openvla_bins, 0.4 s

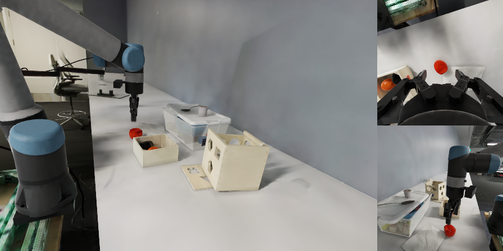R -242 -37 898, -8 95 30, -19 -31 93, 80. Camera 356, 8 -95 -30

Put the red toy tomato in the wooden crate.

128 165 141 129 129 127 216
